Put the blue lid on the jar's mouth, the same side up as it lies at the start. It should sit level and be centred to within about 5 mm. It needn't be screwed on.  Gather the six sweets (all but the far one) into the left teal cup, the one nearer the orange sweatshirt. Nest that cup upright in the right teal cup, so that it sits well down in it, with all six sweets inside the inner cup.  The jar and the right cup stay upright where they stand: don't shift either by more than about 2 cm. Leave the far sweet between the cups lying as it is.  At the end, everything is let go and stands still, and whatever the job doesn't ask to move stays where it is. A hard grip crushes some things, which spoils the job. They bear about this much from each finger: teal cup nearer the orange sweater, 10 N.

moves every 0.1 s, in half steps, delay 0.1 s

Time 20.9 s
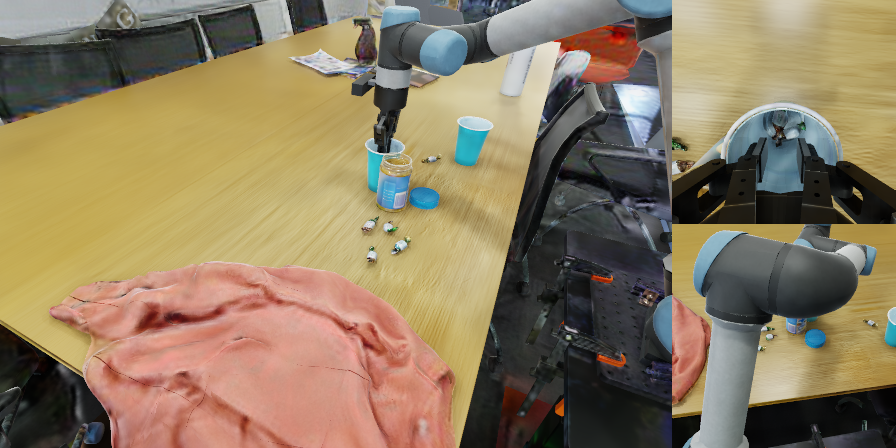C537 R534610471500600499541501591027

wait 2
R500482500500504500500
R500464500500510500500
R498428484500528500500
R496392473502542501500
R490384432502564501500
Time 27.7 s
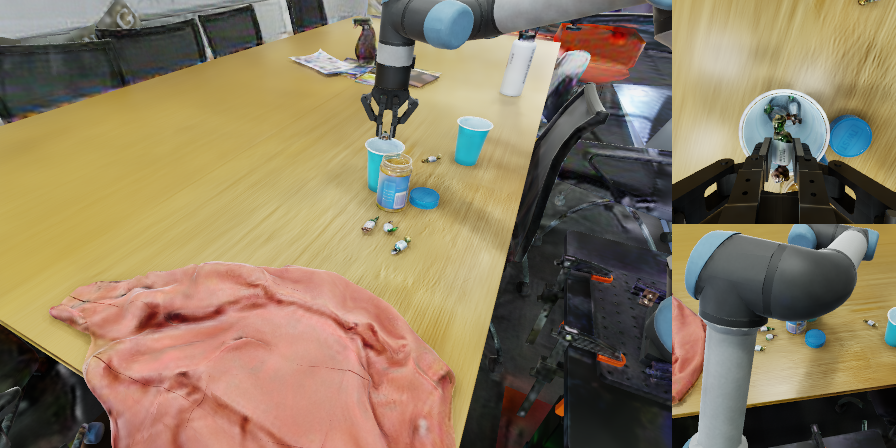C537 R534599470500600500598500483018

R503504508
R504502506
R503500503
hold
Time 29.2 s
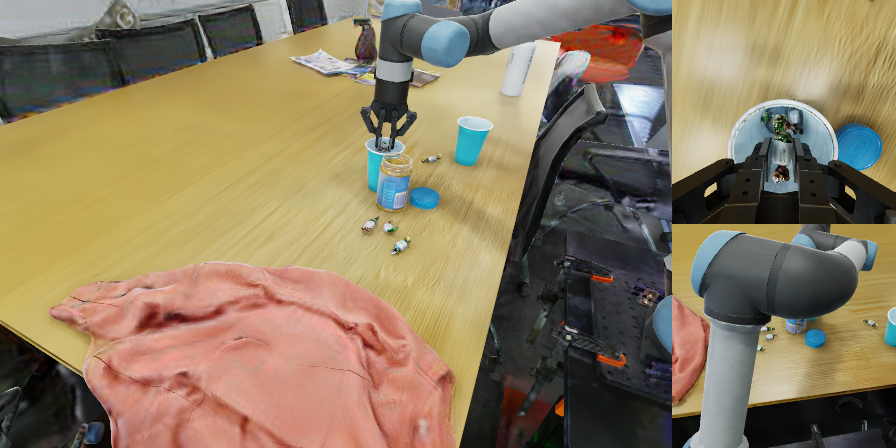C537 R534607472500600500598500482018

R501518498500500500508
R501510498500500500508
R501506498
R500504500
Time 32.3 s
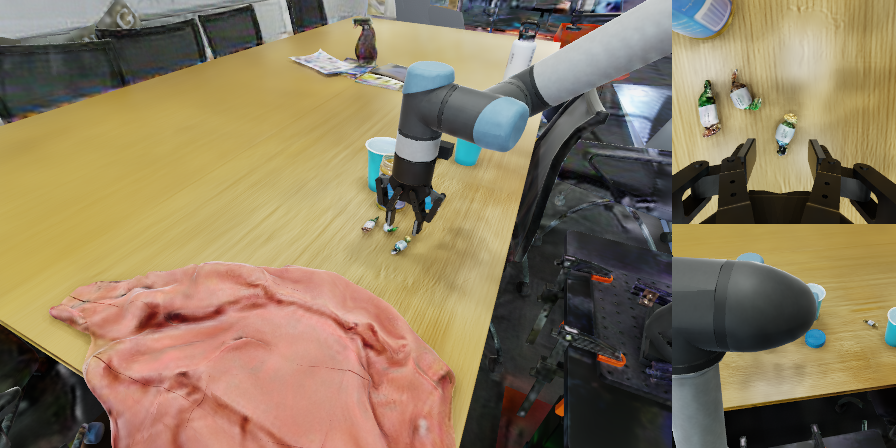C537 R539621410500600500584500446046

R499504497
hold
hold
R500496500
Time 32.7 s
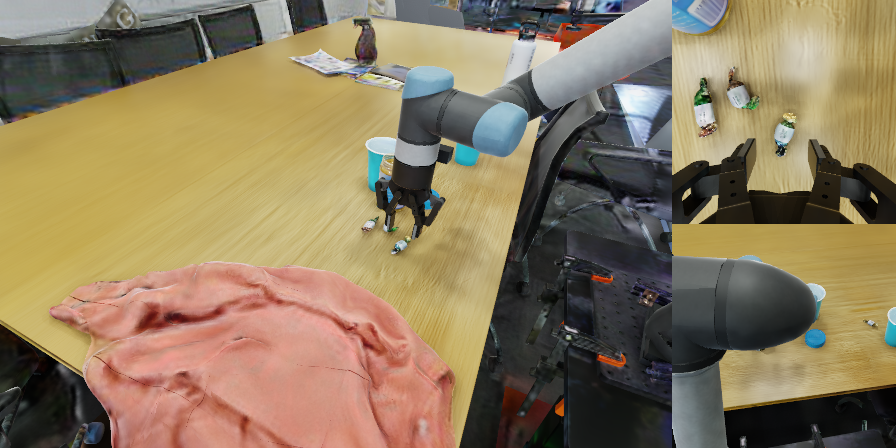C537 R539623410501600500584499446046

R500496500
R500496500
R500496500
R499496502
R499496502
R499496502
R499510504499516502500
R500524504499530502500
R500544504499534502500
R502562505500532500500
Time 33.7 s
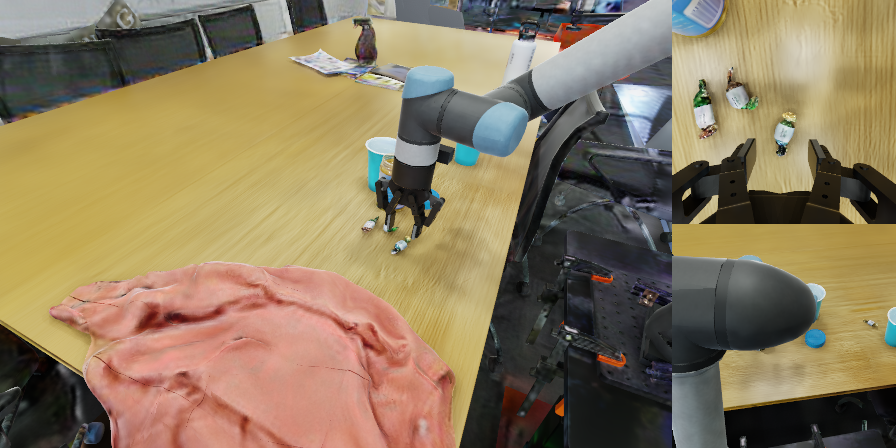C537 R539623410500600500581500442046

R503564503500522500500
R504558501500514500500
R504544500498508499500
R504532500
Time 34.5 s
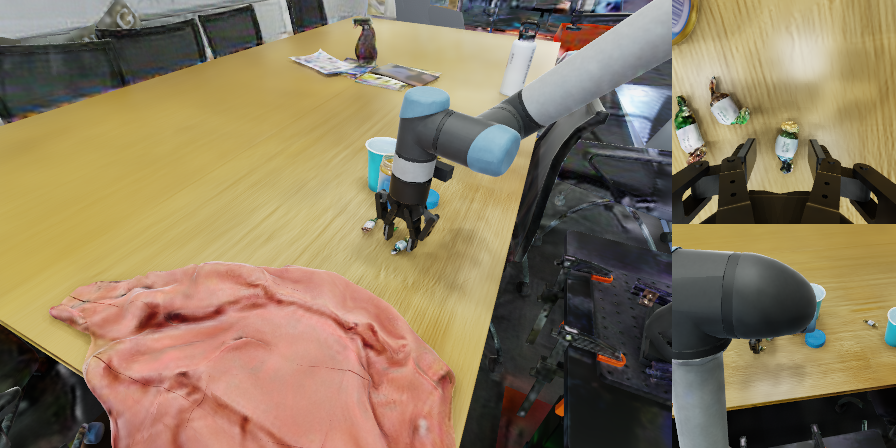C537 R538631410499600500574501433038

R504508500499500497469
R503506499501500498482
R505500498501500498482
R505500498501500498482
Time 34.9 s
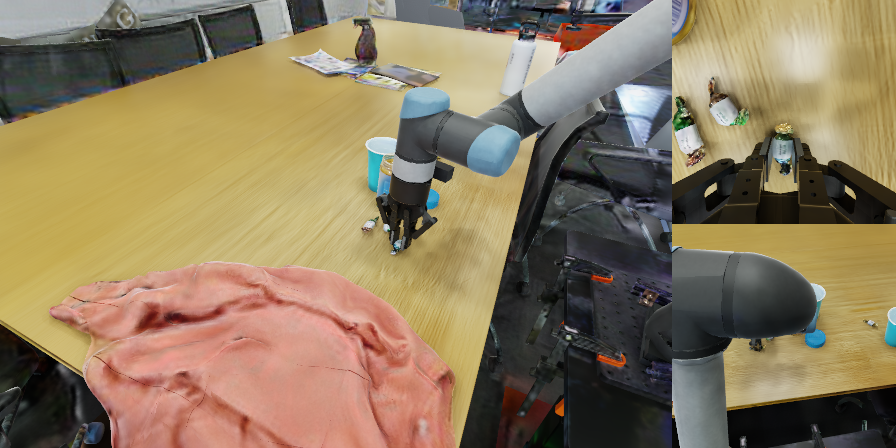C537 R539631411500600500574500433017

R505500498
R503500497
R503500497
R503500497
R503500497
R503500497
R503500497
R503500497
R503486497
R503472497
R502434501
R500398506
R497356525
R495326541
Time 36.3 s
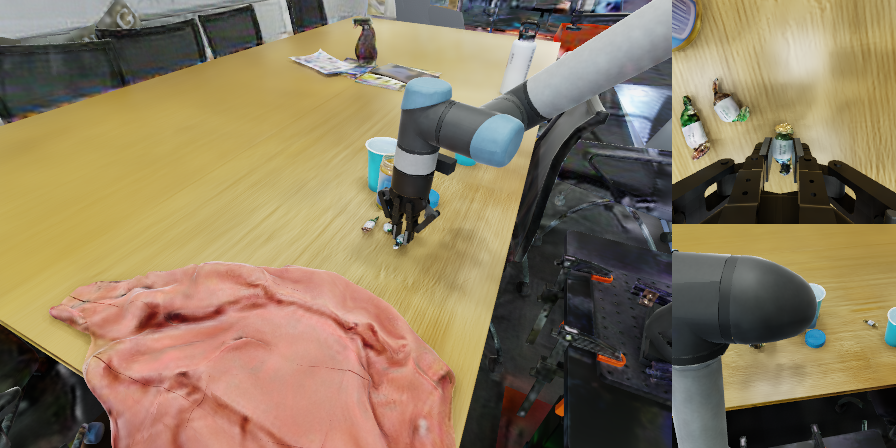C537 R539626410500600500574499433017

R494316577
R491318606
R490350644
R489380674
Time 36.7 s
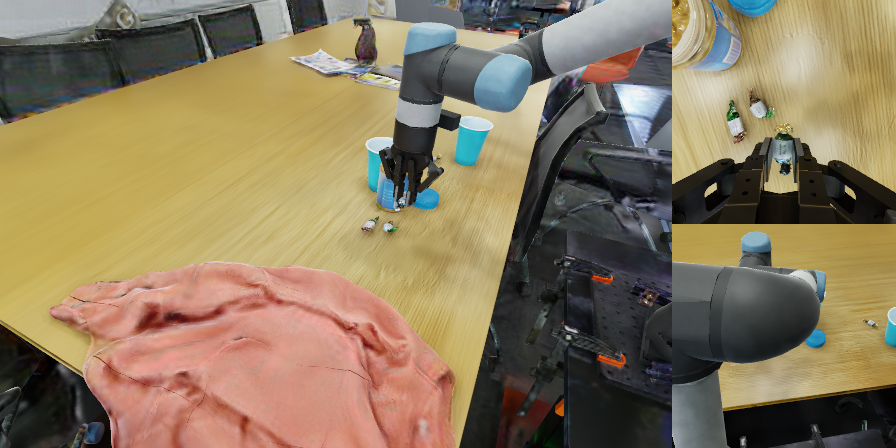C537 R538606418501600500574499433017

R487422696
R485456711
R486482715
R486496715
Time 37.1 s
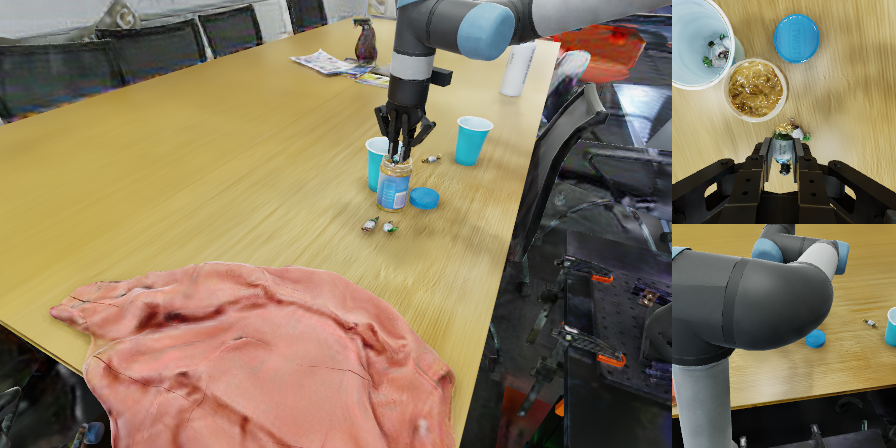C537 R536595440500600500574500433017

R489512691
R490520665
R493532617
R495540580
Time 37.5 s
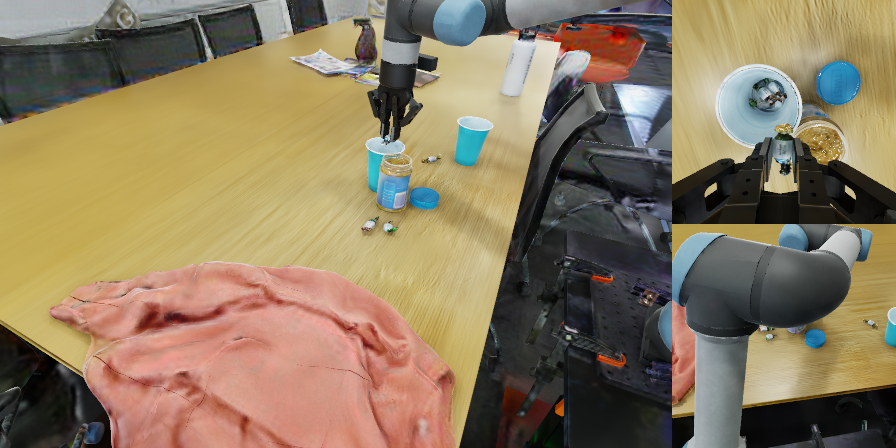C537 R534595464500600500574500433017

R499534547
R499524525
R499514515
R499506508
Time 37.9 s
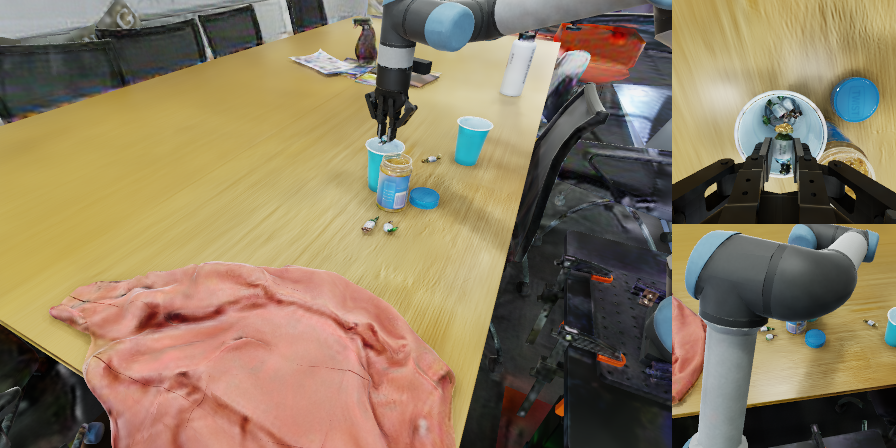C537 R534600470500600500574500433017

R500502506
R500500504
hold
hold
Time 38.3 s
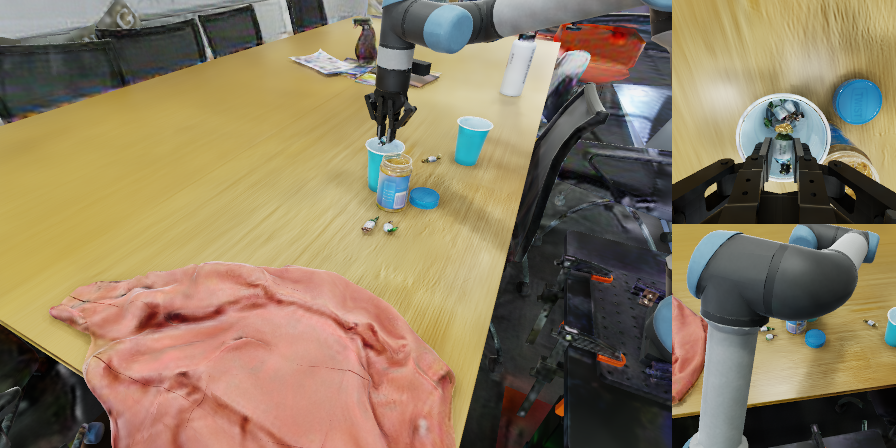C537 R534600471500600500574500433017

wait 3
R500510500
R500522500
R500542500
R503562499
R503564497
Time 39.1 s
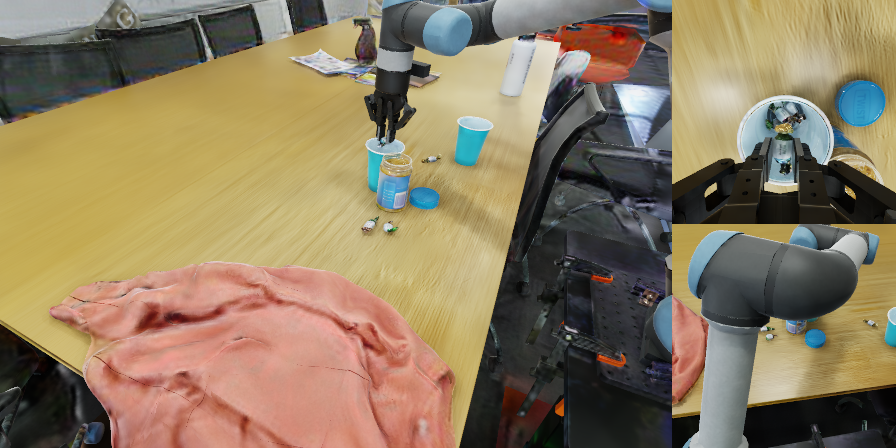C537 R534602472500600501574500433017

R503562497
R503548497498500499514
R503534497498500499508
R503522497498500499508
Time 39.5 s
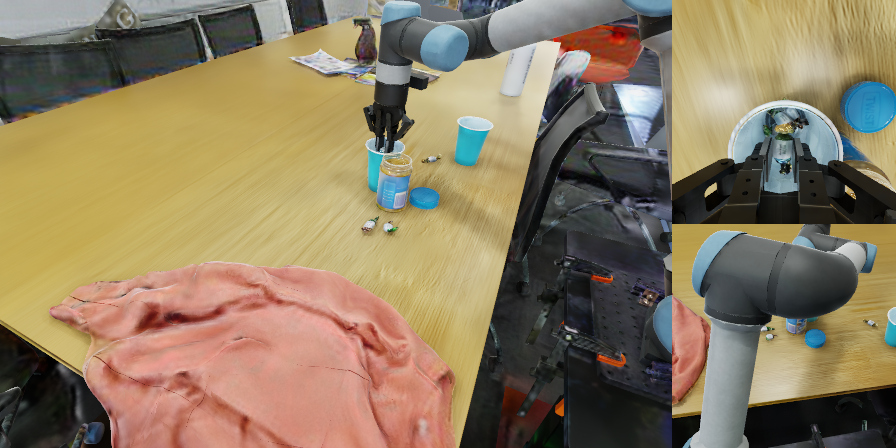C537 R534608472500600501574501433017

R503514497498500499508
R501510496
R501506496
R501504496
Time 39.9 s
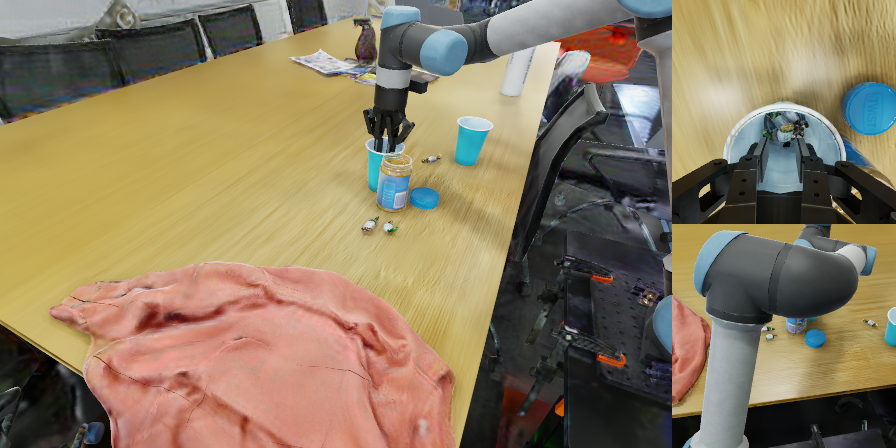C537 R534610472500600500574500433025

hold
hold
hold
hold
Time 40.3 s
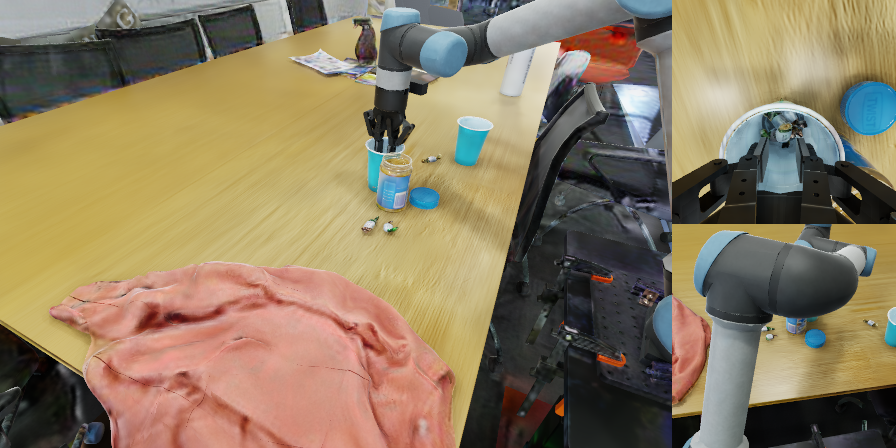C537 R535611472500600500574500433025

hold
R499482502500494500500
R499468502500486500500
R498430499500464500500
R499394497502444501500
R499376474501422503500
R500372451501406503500
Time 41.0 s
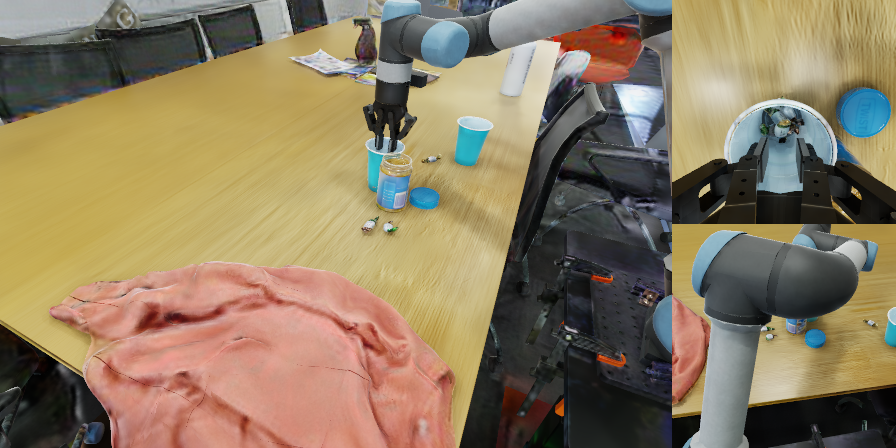C537 R535606471501600499582499443025

R498400405501386503500
R497428368501370503500
R496460331502354501521
R498484306502346501521
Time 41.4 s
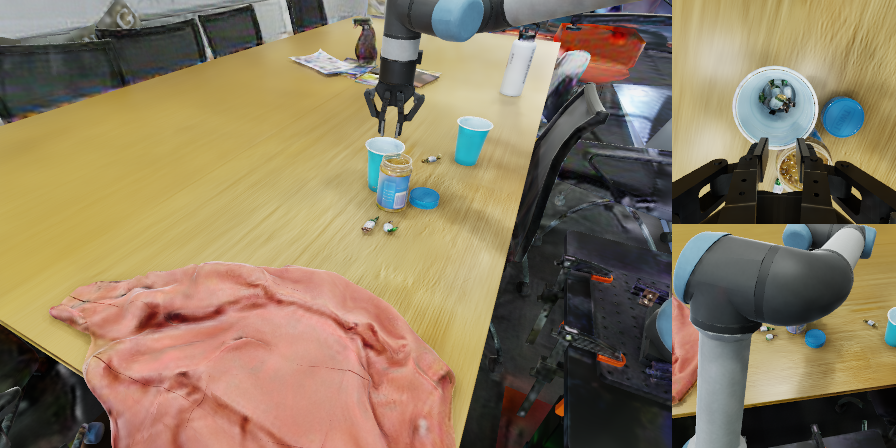C537 R535594464500600499597500477025

R499516302502352501521
R499540302502364501521
R501586337502402501507
R500622367502436501500
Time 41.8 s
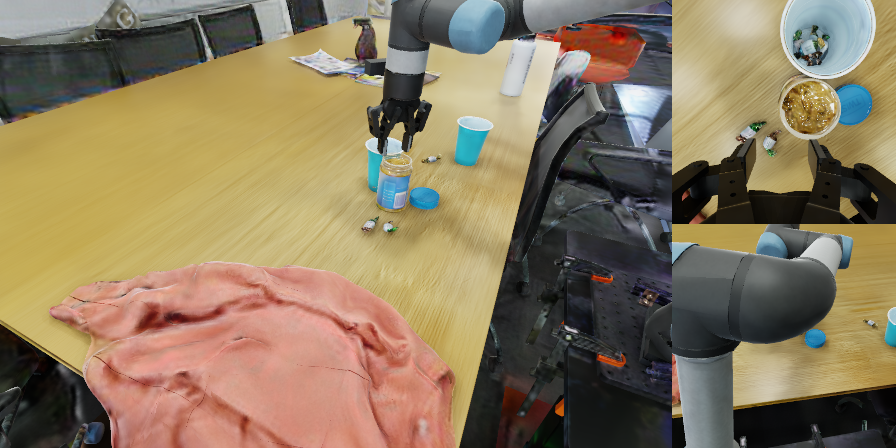C537 R535594442500600499593500538046

R500642412502464501500
R499652446502482501500
R501630470500490500500
R500608483
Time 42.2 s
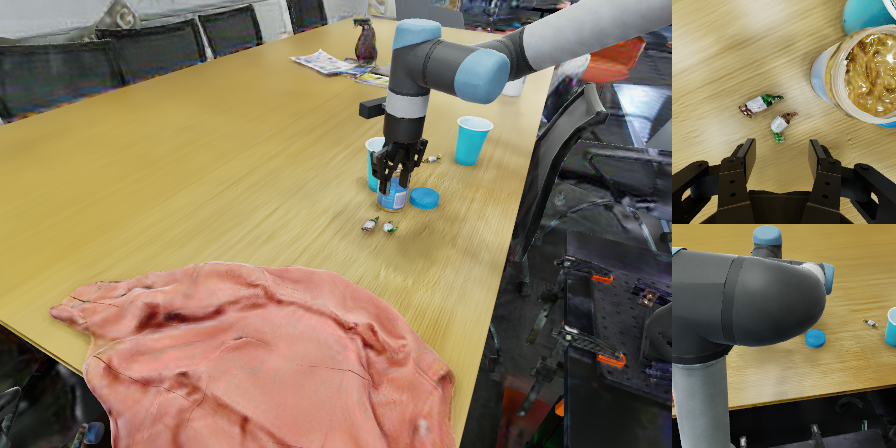C537 R535611427500600500579500561046

R499572491
R498544493
R498524495
R497512497
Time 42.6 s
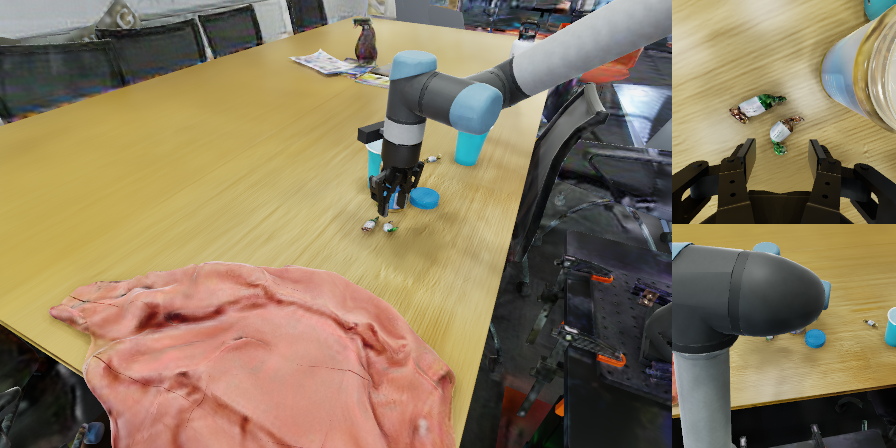C537 R535621426500600500578500562046

R497506497
R497502497
hold
hold
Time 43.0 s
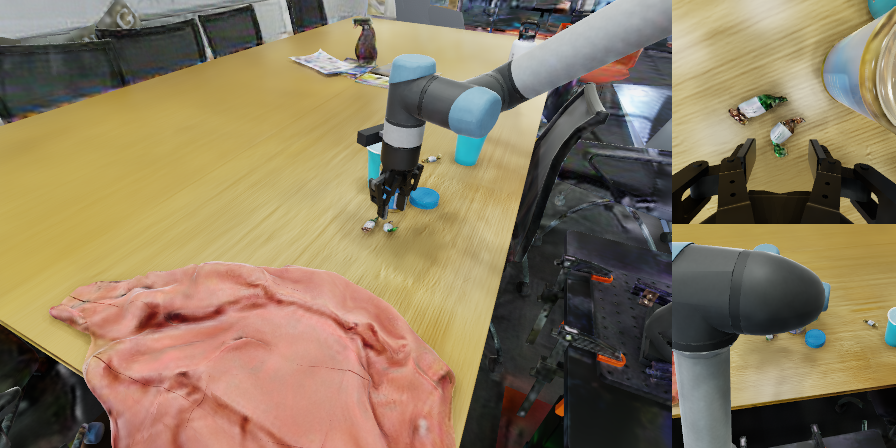C537 R535622425500600500578500562046

hold
hold
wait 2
R499514502500494500506
R499528502500488500506
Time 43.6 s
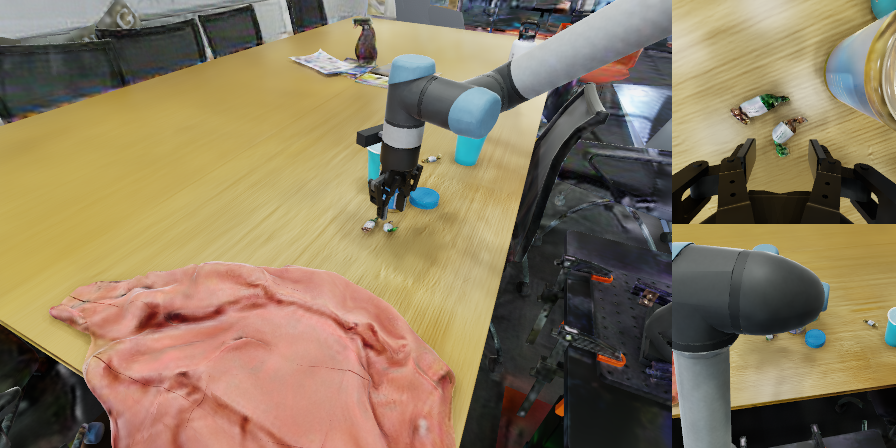C537 R535622425500600500578500563046

R499548502500486500506
R497564501500486500506
R499560502500490500500
R500554500500494500500
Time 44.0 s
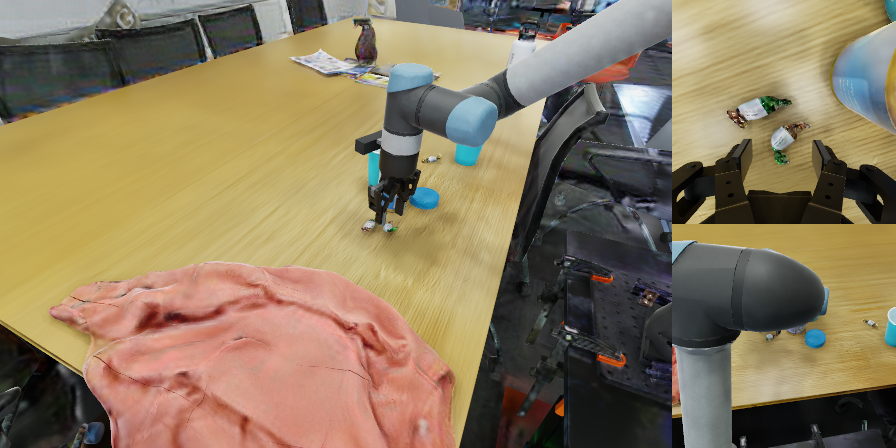C537 R534627425500600500575500566052

R500538500
R500524500
R500512500500500500460
R500504500500500500460
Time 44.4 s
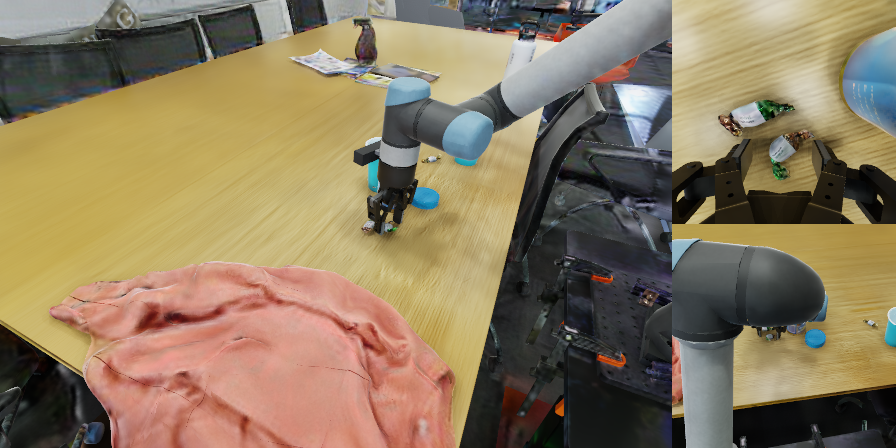C537 R534632425500600500573500568052

R500502500500500500460
hold
R500500500500500500462
R500500500500500500476
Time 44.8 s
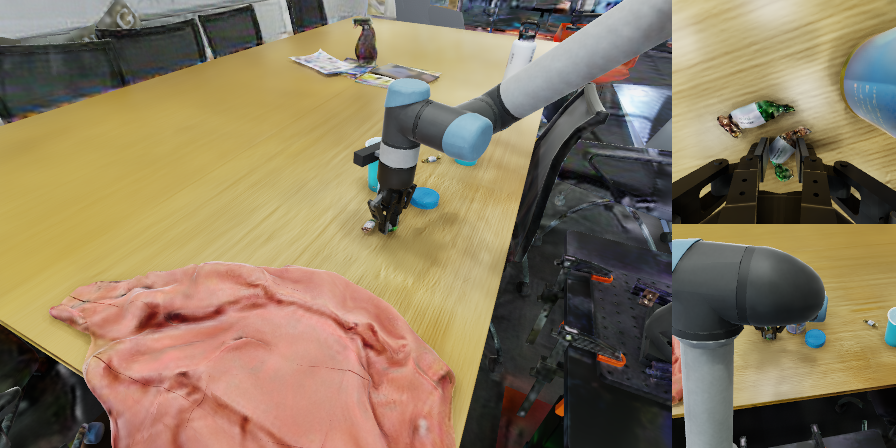C537 R534633425500600500573500568024

R501496498500500500477
R501496498500500500477
R501496498500500500477
R503496499
R503496499
R503496499
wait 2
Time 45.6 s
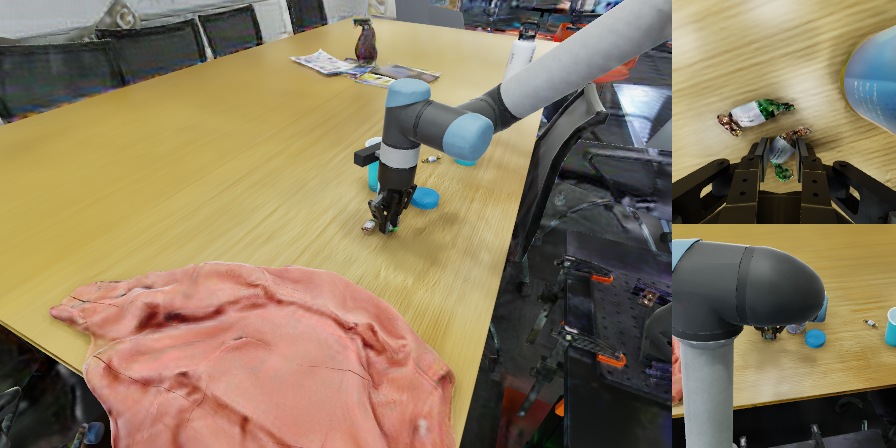C537 R535632425500600500573500568023

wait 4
R499484502
R499468502
R499426502
R497388503
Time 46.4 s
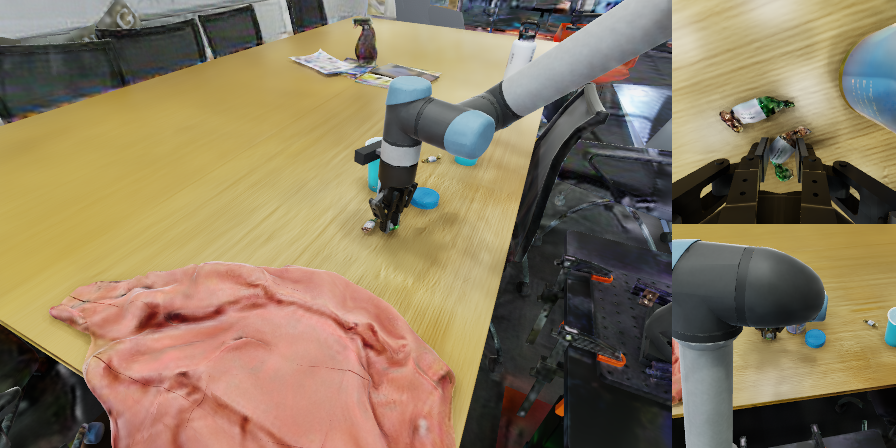C537 R535631425500600499573500568023

R498344506
R497310507
R497292529
R498284549
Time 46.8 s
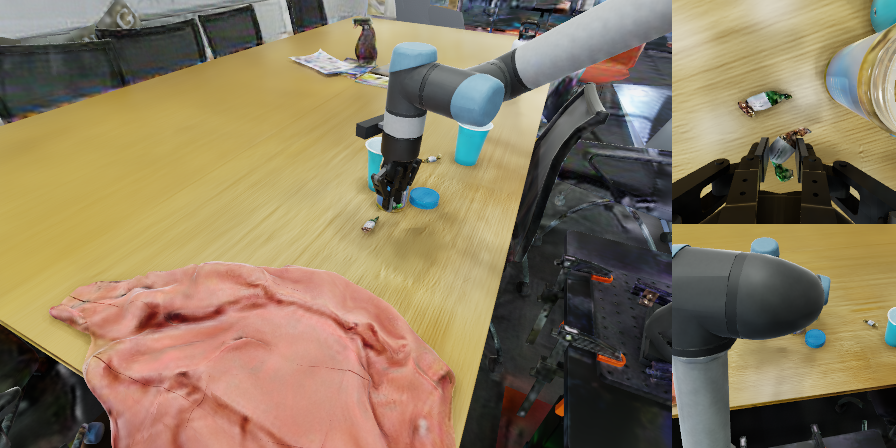C537 R534614425501600499573500568023

R500314590
R501346625
R501402665
R502450696
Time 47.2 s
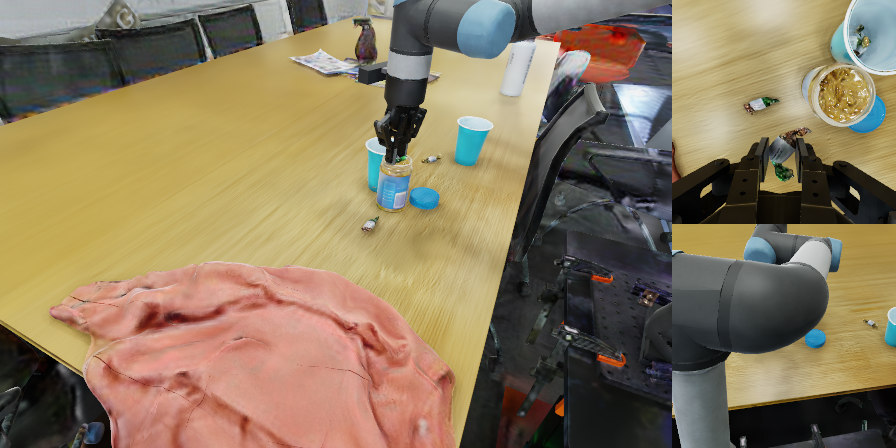C537 R534592434500600500573500568023

R500490706
R502516706
R501546670
R501572636
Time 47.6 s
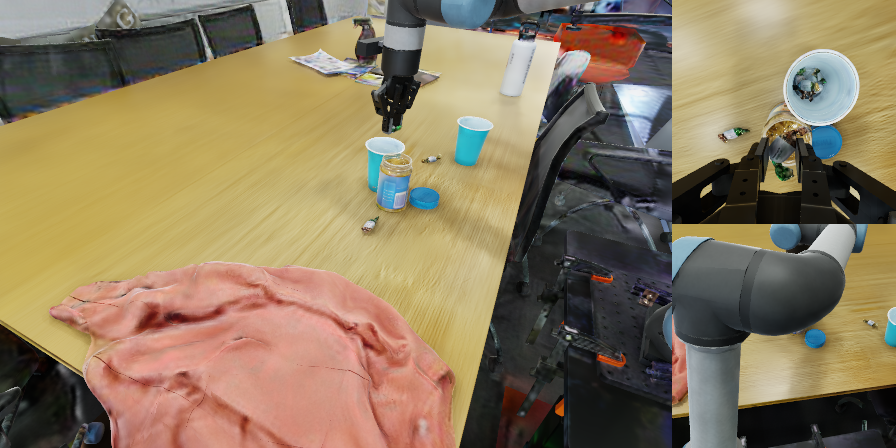C537 R534587454500600500573500568023

R502580589
R501580554
R501562530
R500542517
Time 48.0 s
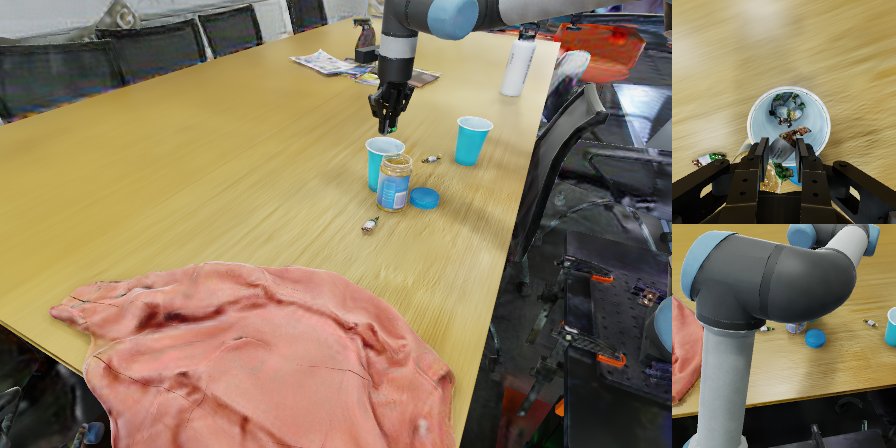C537 R534595470500600500573500568023

R501528509
R500518506
R500514504
R500512504
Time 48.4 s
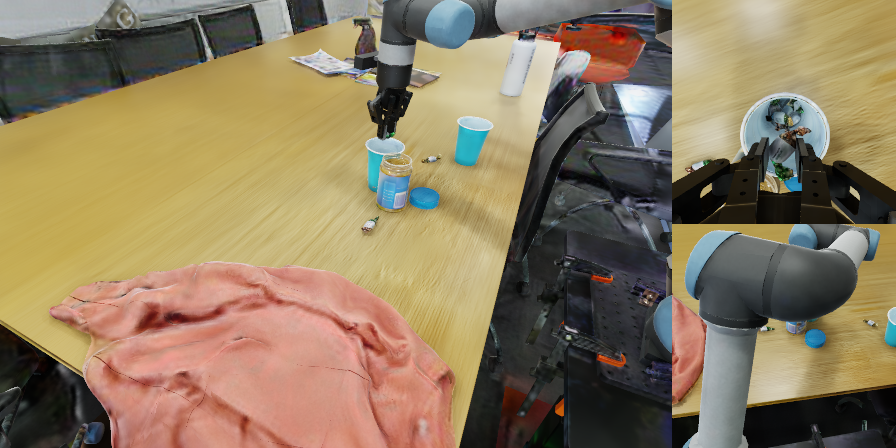C537 R534598471500600500573500568023

R501510503
R501508503
R501504503
hold
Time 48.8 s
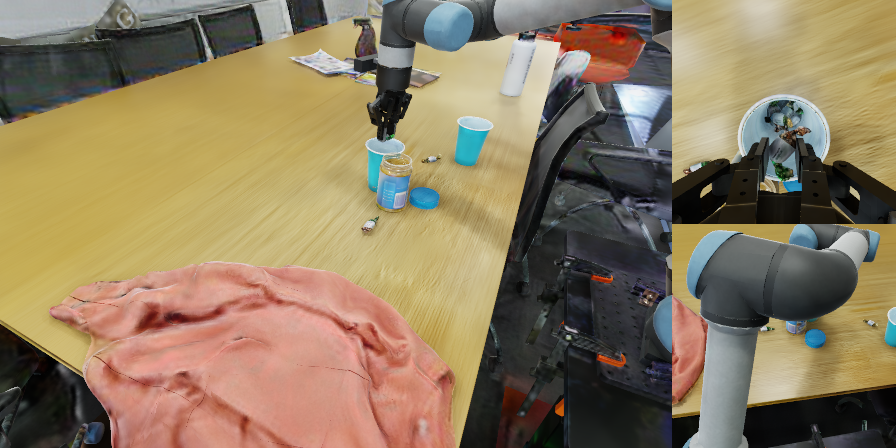C537 R534600471500600500573500568023

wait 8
R501506498
R501516498
R501536498
R500554500
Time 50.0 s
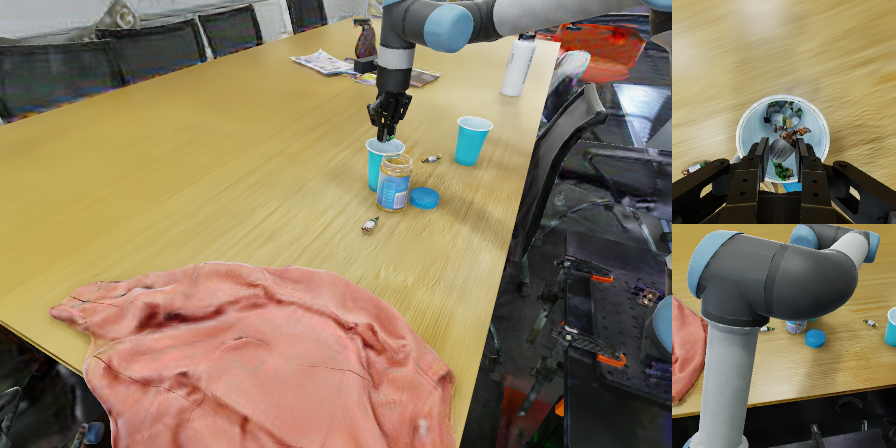C537 R534601471500600500573500568023

R500558500
R500556500
R501542498500500500514
R501530498500500500508
